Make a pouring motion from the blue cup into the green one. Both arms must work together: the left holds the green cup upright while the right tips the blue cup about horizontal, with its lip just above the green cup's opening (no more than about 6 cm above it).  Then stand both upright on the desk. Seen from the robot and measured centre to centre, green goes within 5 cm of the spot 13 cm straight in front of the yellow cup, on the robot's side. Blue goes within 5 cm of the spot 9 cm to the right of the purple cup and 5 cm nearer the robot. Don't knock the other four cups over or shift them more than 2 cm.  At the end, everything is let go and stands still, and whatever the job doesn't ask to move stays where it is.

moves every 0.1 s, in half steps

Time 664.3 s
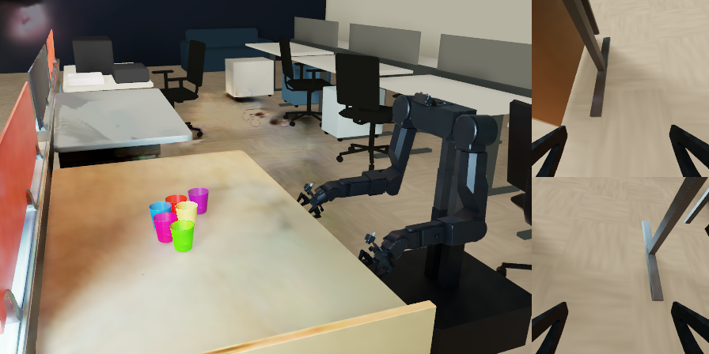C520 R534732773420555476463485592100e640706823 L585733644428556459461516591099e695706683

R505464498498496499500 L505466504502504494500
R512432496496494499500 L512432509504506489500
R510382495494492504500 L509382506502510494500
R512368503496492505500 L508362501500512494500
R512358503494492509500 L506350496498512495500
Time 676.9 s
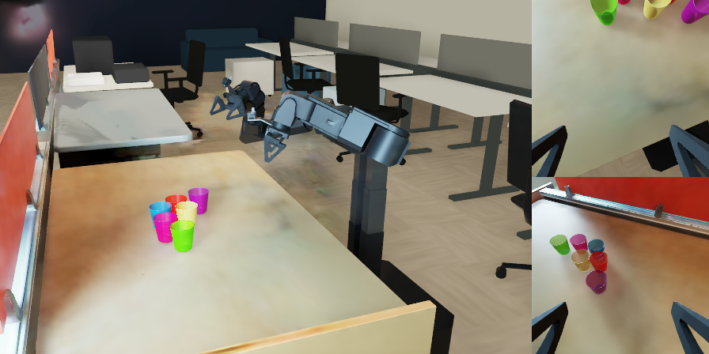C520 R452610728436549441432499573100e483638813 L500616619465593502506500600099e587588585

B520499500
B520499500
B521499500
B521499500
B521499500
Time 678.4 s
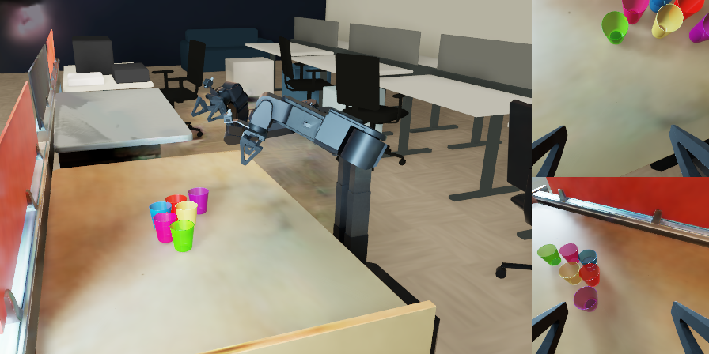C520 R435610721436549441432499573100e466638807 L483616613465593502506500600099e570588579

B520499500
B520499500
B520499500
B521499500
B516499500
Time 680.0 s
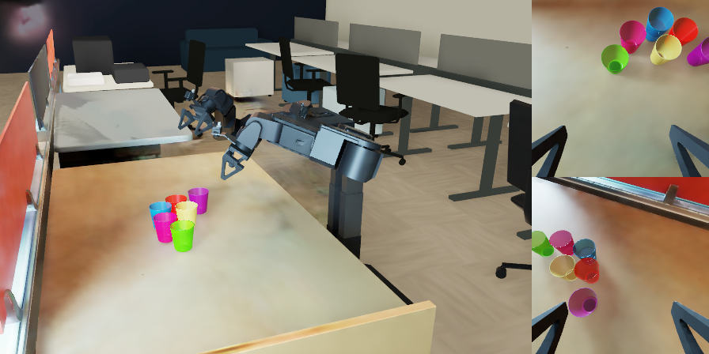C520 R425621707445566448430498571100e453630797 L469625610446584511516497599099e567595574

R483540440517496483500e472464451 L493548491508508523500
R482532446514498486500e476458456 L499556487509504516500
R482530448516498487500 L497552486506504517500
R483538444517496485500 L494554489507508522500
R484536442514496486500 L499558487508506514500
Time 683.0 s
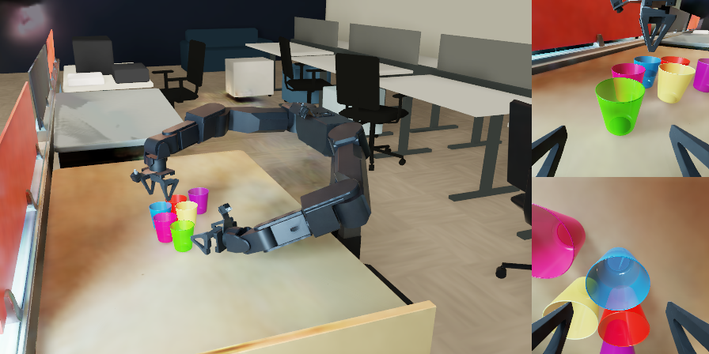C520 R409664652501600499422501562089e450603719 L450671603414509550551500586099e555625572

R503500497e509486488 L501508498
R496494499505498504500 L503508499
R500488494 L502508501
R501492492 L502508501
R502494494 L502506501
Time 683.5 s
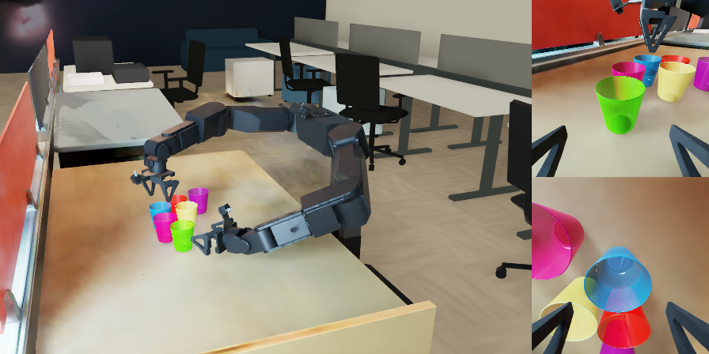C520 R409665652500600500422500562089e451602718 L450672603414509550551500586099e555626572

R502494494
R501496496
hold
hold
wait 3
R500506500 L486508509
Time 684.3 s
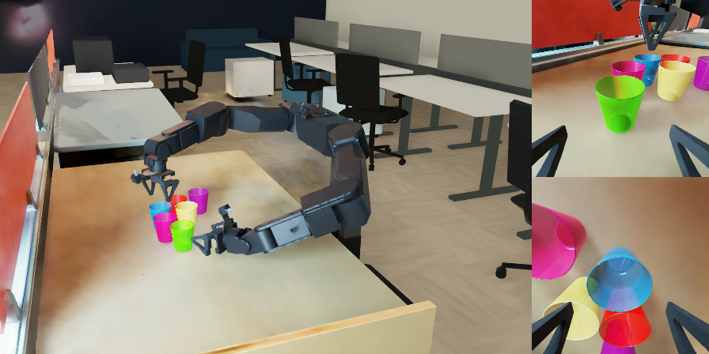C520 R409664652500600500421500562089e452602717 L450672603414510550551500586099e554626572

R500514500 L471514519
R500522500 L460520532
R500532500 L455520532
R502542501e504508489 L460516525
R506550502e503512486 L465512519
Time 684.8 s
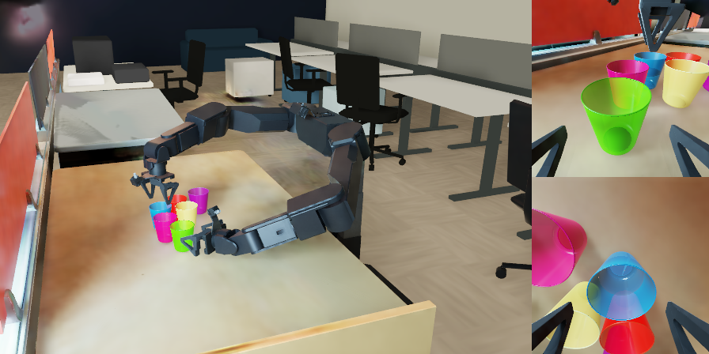C520 R408667651500600498422501562089e452602716 L440676610415509551551501586099e545630574

R502544507 L469506514
R501538503 L470504512
R503536503 L479500509
R503536503 L483498504
R503530503 L485496501
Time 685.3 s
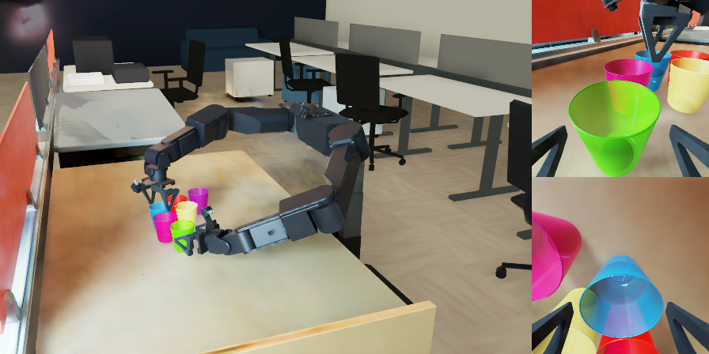C520 R408672651500600499421501562089e452604714 L435678613415510551551501586099e540632576

R503530503e504506491 L483496504
R503530503e504504491 L484494509
R502522505 L486494503
R501518503 L487494501
R501520503 L485492501e497508503
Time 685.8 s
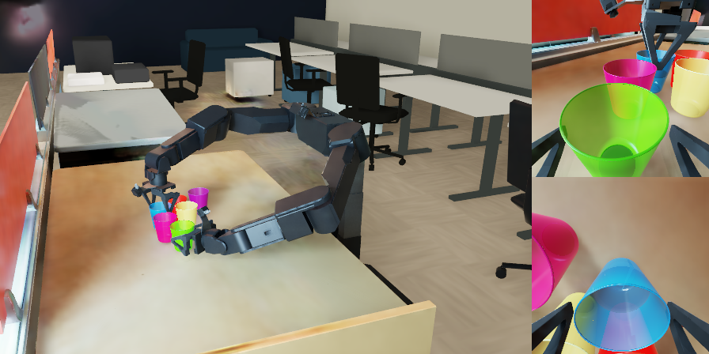C520 R408675651500600499421501562089e453605713 L432679615415511551551501586099e537633577

R500520504 L489492502e499508502
R503520503 L491488501
R503520503 L494484498
R503518503 L493484495
R505518504 L495484496
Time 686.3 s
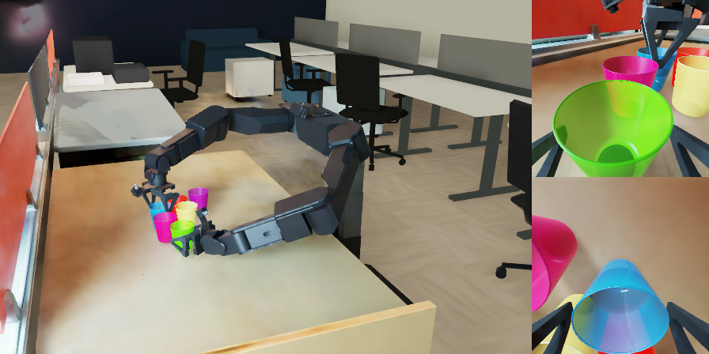C520 R408676651500600499422500562089e453605713 L432680615415511551551500586099e537634578

R505518504 L493484495
R506514502 L496488499
R504508501 L498492499
L498494499
L500496500
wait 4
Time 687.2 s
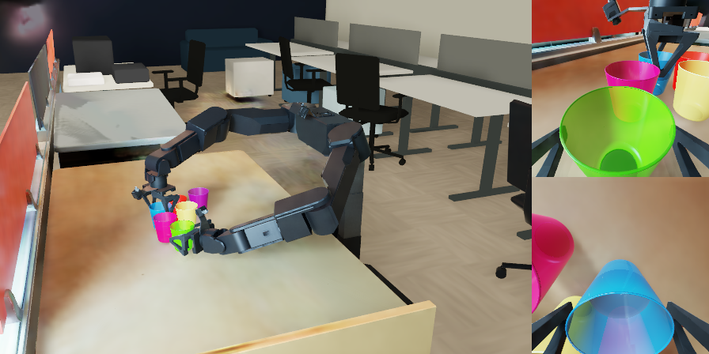C520 R408678651500600500422500562089e453606713 L431679615414510551551500586099e537634578

R500500500500498500477 L500498500500500500463
R500500500500498500477 L500498500500500500463
R500500500500500500488 L500498500500500500476
R500500500500500500494 L500498500500500500493
R500500500500500500493 L500498500498500499493
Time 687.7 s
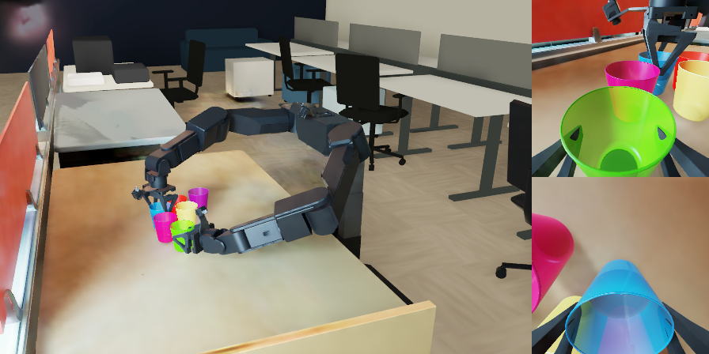C520 R408678652500600500421500562074e453606713 L431679615414510551551500586069e537634577

R500500500500500500493 L500498500498500499493
R500482500 L504492500
R500464500500500500504 L507484498
R498436499 L521474502
R496412499497500503490 L531464497
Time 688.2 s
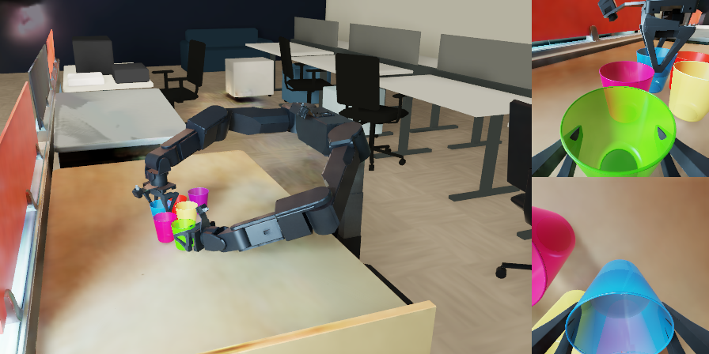C520 R409674652501600502421499561074e453605713 L433678616415512551551500586069e538633577

R493422495496500505490 L527466491
R497432497495498502504 L528470500
R499444504 L529474507
R497440503 L536474507
R493438502 L532478502
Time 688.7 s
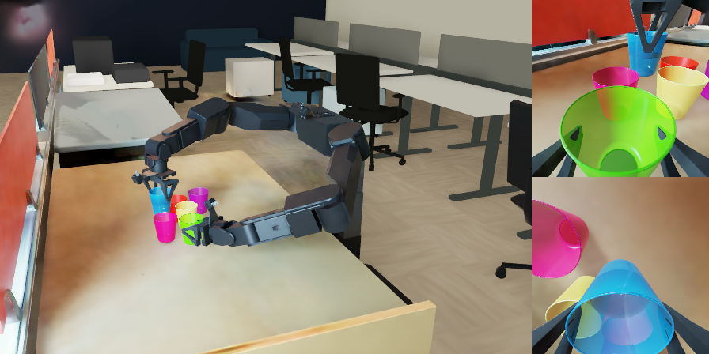C520 R409663651499600501420499560074e454598714 L439673618415511551551501586069e544631574

R492448503497502501490 L525482501
R492460503 L520486499
R493462502496502500504 L516488498
R494460500 L517490496
R492456499 L519490496
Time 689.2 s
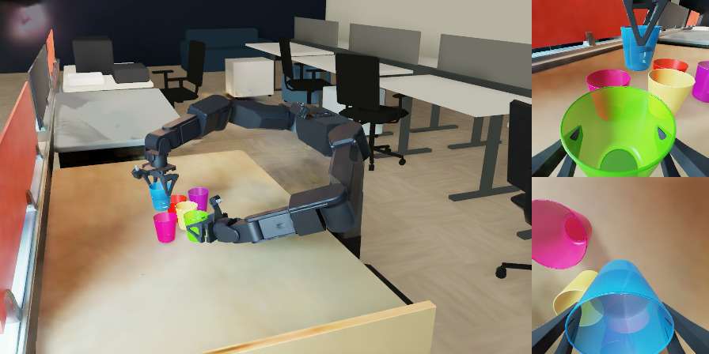C520 R410658651500600502420499560074e454595714 L442672619415511551551501586069e547630574

R491458501 L519490496
R491460501496504500490 L519488496
R491464501 L515490495
R489468500495502502504 L509492493e517504496
R491472501 L507494492
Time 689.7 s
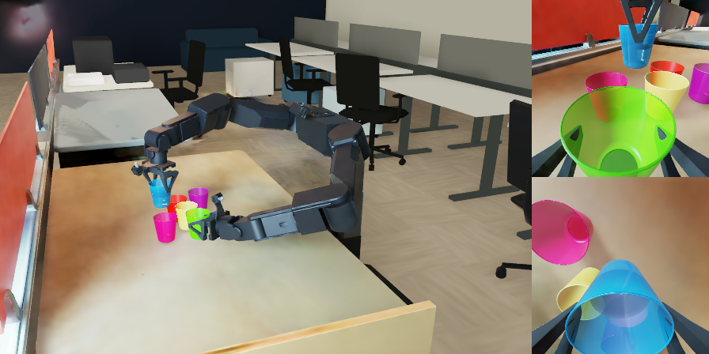C520 R410656651500600502420499560074e455594714 L443670619414510551551501586069e549629573

R491472501 L507496492
R491472501e506482500 L511504494
R491472501497504501490 L509504493
R487478506500504504504 L508504495
R493492502 L504504500
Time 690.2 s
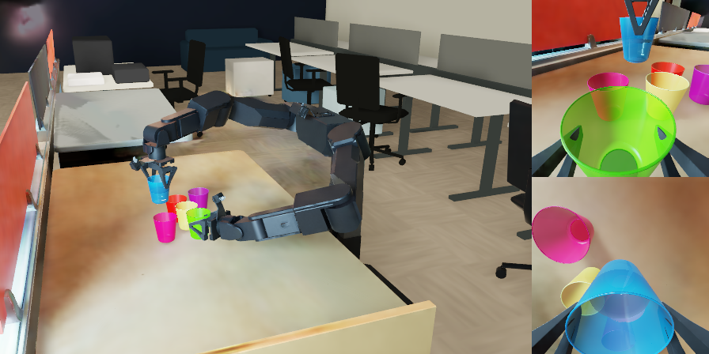C520 R409652651500600500421500561074e456592715 L444670619414510550551501586069e551630573

hold
hold
R503502499500500500490
hold
R502500501500500500504
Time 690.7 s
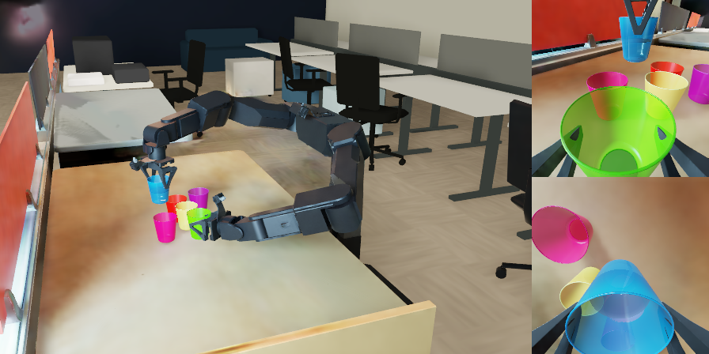C520 R409653651499600500421499561074e455592715 L444670619414510550551500586069e551630573

hold
hold
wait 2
R526498495497494501500 L514498520
R551496490495488502490 L527500541502500501490
R576494491497480501490 L542500564
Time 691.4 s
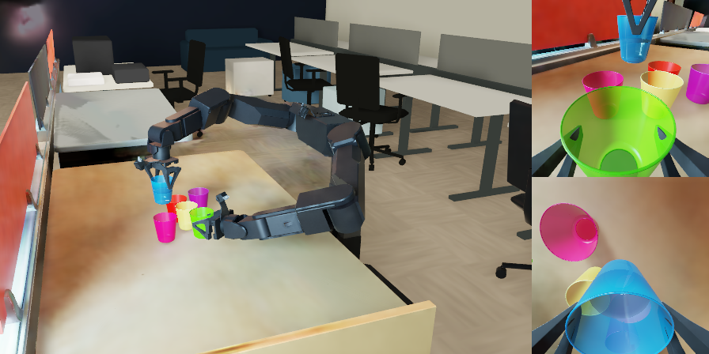C520 R413652650497600498419499559074e455589718 L447670622413510549549501587069e552630573

R584496488496478500504 L543500571
R580498486496480500500 L541496565504504501504
R582498489496480500500 L543500566
R581496491493480502500 L544504569503504499490
R581494491493482502490 L544502569
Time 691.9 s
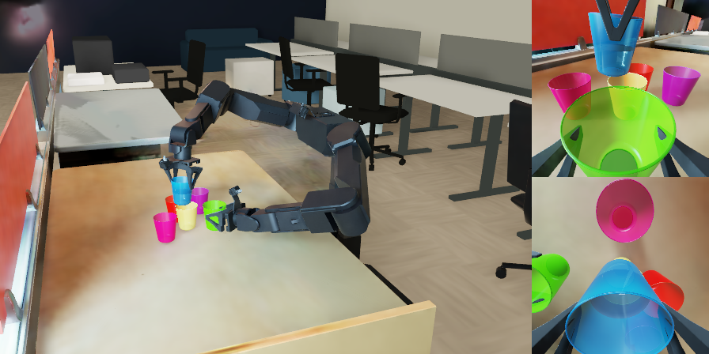C520 R431652647495600492412499547074e455583724 L456669636413508549549500587069e555633572

R580494493490482505490 L542502574503506499504e502528505
R580494493484482507504 L541506576e497536507
R555496502490486503500e487506529 L525498557506504500490
R536496507485490505500e479516543 L506486556505506504490
R526498506471496508500 L493488557
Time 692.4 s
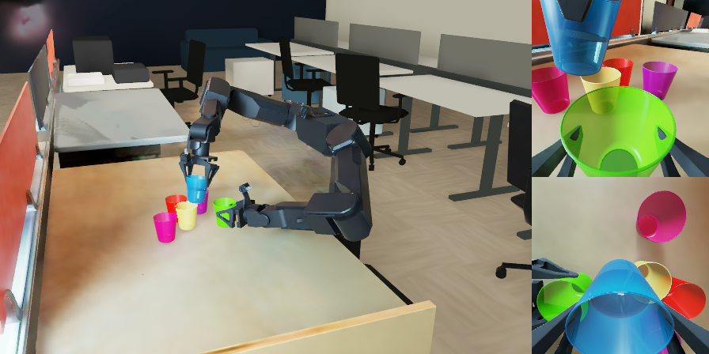C520 R442649645488597477408499540074e453582731 L462671646413510548548500588069e555638573

R531508521469494509500 L493492572506506502504
R532508521468494511490 L493494572506506500500
R531506519466494510490 L489494567504506501490
R531506519466494510504 L490494565504506501490
R531506519468496511500 L490498563502506501490
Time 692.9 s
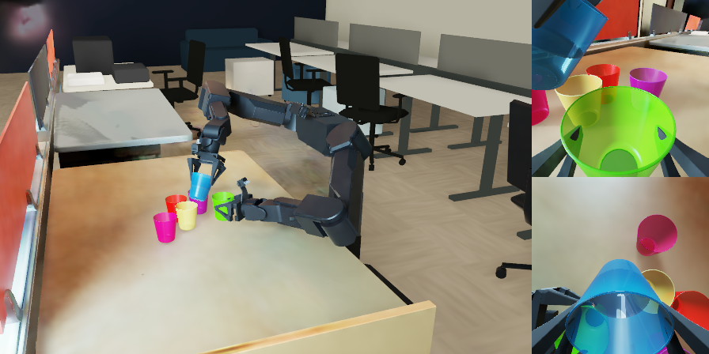C520 R446648648476583449408499540073e448587745 L459670657413509548548500588069e547643576

R531506519468494511500 L494498564502506501504
R532504517465494512500e478562550 L496500554504506500500
R529506520466496510500e478570550 L501502548504506500490
R533510519465494508500 L500504532
R531506519465494512500 L502504529
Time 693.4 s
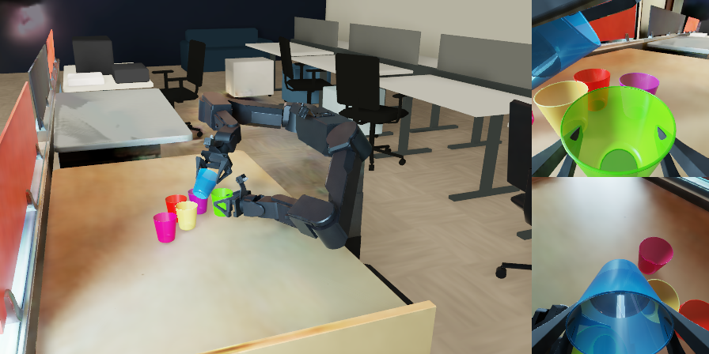C520 R449648652468558426408499539073e444600756 L458670663413508548548499588069e542647579

R529504520465496512500 L504504523501506498504
R528506522466498510500 L502504522
R528512522467498508500 L503502520502504501490e493512508
R526512521468496509500 L501500520e493514508
R524514522471498508500 L500502515
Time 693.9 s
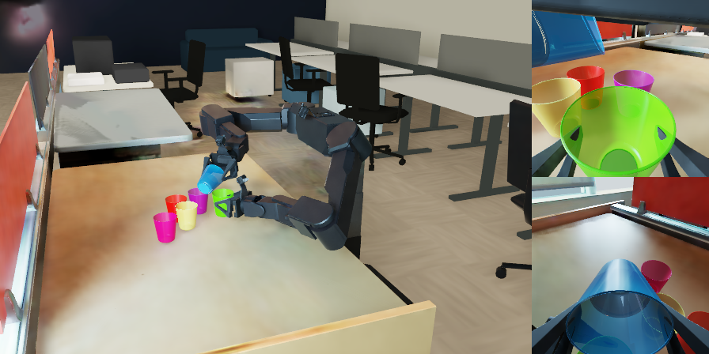C520 R453647655463527411408499538073e442615762 L459671665414509550550499587069e541648580

R517512522471498508500 L498496506500502500504
R519514518474498507500 L496494500
R514514518476500508500 L496494499499500502490
R515512512483498504500 L496496499
R514512514485498505500 L496496499500500500504
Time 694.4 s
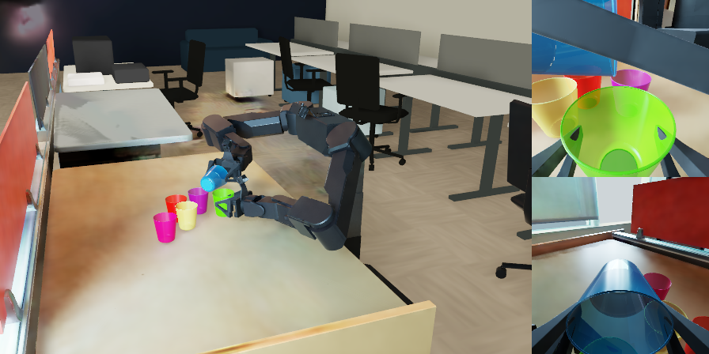C520 R456647658462504408407499538073e443626766 L459671666414509550550498586069e541649580

R511504515477500508500e510556519 L496496499
R509512514484500502500e509554516 L498498499500498500490
R506516511490500498500
R500496506493502502500
R497498503 L500498500500500500504
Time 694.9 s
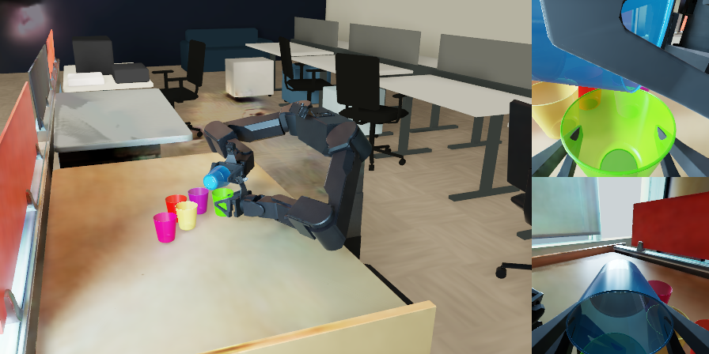C520 R458649660462494408407500538073e444634768 L459671666414509550550498587069e541649580

hold
L500500500500500500490
hold
hold
L500500500500500500504
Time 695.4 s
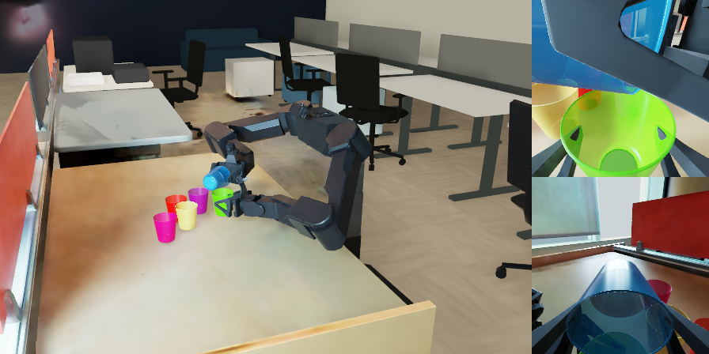C520 R458649660462494408407500538073e444634768 L459671666414509550550498587069e541649580

hold
L500500500500500500490
hold
L500500500500500500504
hold
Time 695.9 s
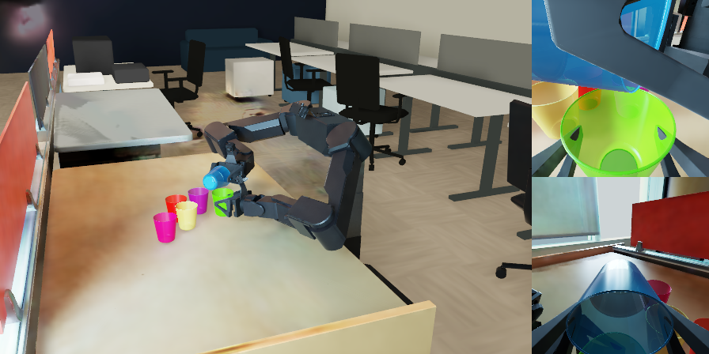C520 R457649661462493408408500538073e444634768 L459671666414509550550498587069e541649580

R497498497510500497500 L500500500500500500490
R493498491517500494500
R489486485525498491500
R488476480530498490500 L500500500500500500504
R489472479529498492500
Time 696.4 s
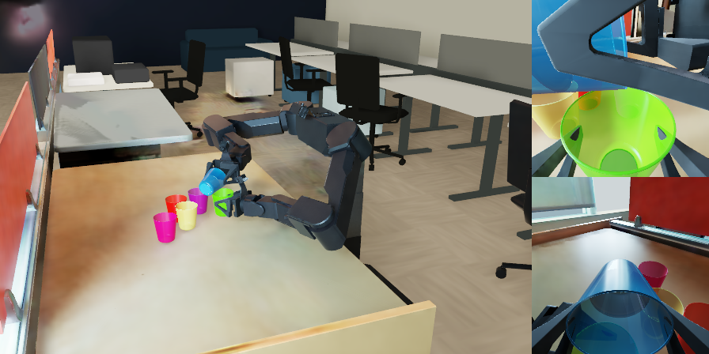C520 R454651660461519410408501539073e443625768 L459671666414509550550498587069e541649580

R493476474530496490500 L501500498500500500490
R488480476532496491500
R473478481531498493500 L501502498
R459482490532502491500e502440494 L501504498500500500504
R455484493532502489500e504446495 L501506498
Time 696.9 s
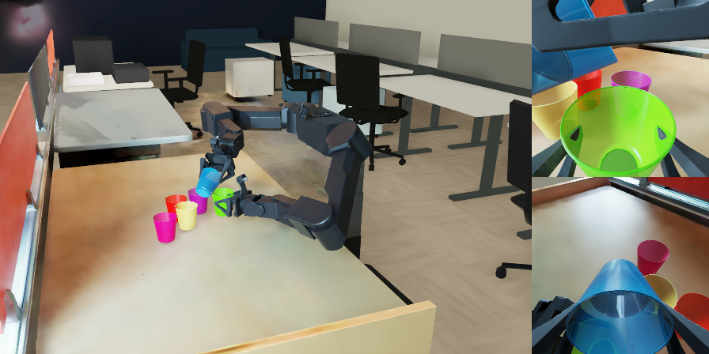C520 R450651659468550420407500537073e443610766 L459671666414508550550498586069e541649580

R455486495530502488500 L501508498500500500490
R450482496532502491500 L499510497
R452484501532502491500 L500514496
R455488506533504492500 L500518496498500499504
R466496532535504488500 L500520496
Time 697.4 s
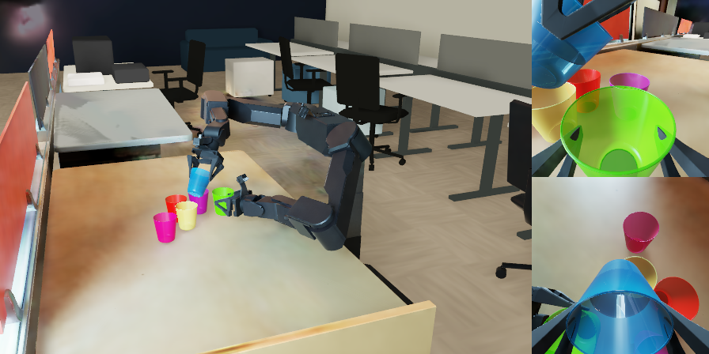C520 R441650662476576439407501537073e445598766 L459670666414507551551499586069e541649580

R478496551535502488500 L500522496497498497490
R487494566532502491500 L500520496
R483494577526506493500 L501518498500500496504
R486494568522504494500e510488540 L503520499
R496498565523502492500e510492536 L501522496500498496490
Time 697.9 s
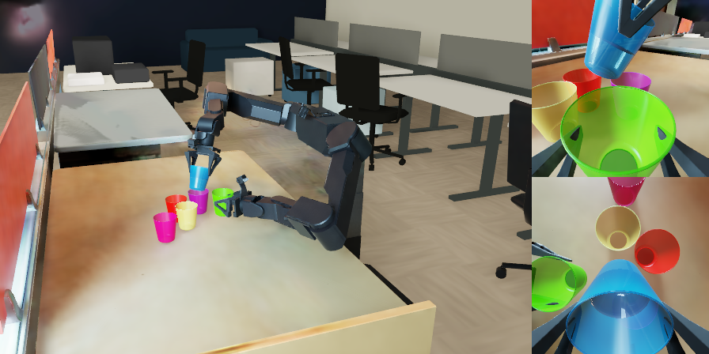C520 R440651678484591461407500538073e448591773 L458671666414507551551500586069e541649580

R502498565523500490500 L501522496
R501498563523502492500 L501522498
R496494565522502494500 L501520498499500497504
R505496571525500491500 L503522499
R502498565523502492500 L503524499500500496490
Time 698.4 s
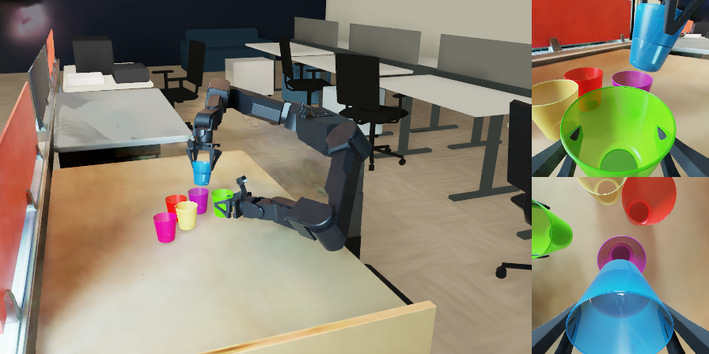C520 R440652695492598481407500538073e450589780 L458672666414507551551499586069e541649580

R500502565523502492500 L503524499
R505508571525500491500 L503524499
R501508558520502493500 L502524501500500496504
R498526544513502494500e512476507 L504524501
R501546537510498495500e507482498 L504524501500500496490
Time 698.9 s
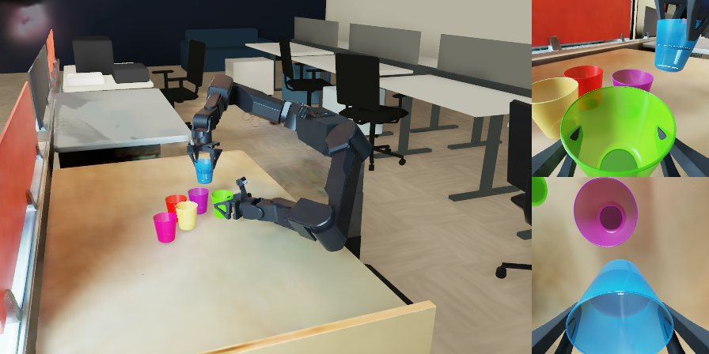C520 R440655707498600494407500538073e453587784 L458672666414507551551499586069e541650580

R498540533511500498500 L504522501
R499546519 L504526501
R502554507 L504528501497500497504
R508562512504500495500 L504530501
R509548510504500495500 L504528501500500496490
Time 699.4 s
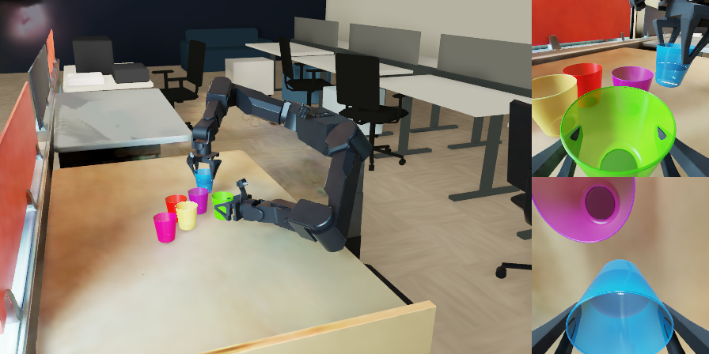C520 R439668711499600498407500538073e451589783 L458674666414507551551500586069e541650581

R506534507 L502526501
R505528504 L503526499500500496504
R505528504 L503526499
R505524504 L504526501500500496490
R506522502 L504526501
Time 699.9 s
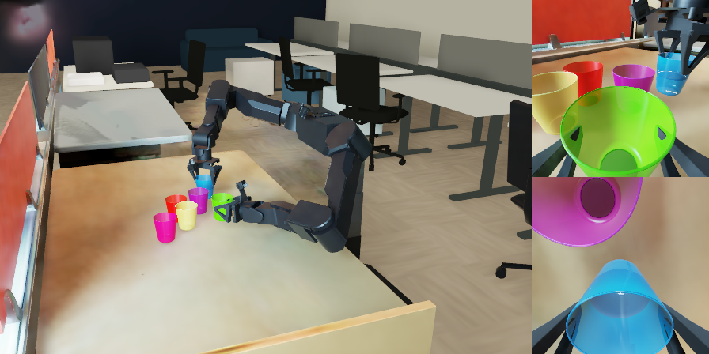C520 R440673711499600498408500538073e450593783 L458675665414506551551499586069e541651581

R504520501 L506524502498500495504
R504516501e494516498 L504522501
R504516501e494518498 L504522501500500496490
R505516498 L504524501
R500506500 L504524501
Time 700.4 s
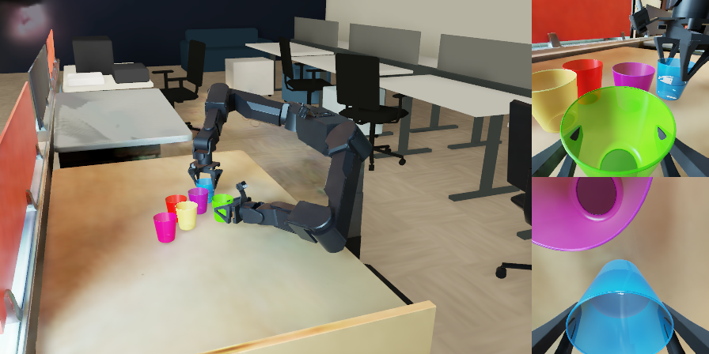C520 R440677712500600499407500538074e449596782 L458677666414507550551499586069e541652581

L504522501500500496504
L504520501
L504520501499500497490
L504520501
L504514501
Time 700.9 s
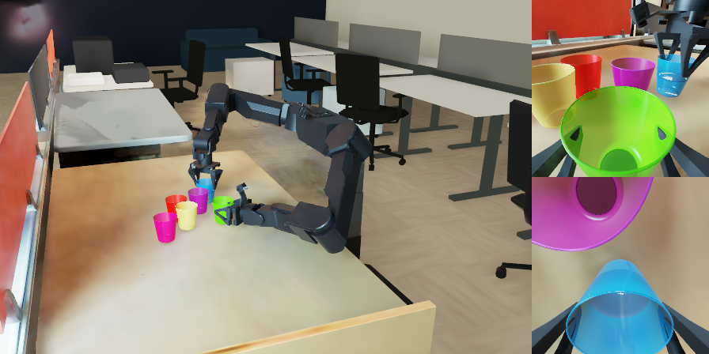C520 R440677712500600499407500538074e449596782 L458678666414507550551499586069e541652581

L503506499499500497504
L501504498
L502502501500500500490
R502500501500500500520 L501502498500500500525
R502502501500500500520 L502502501498500499526
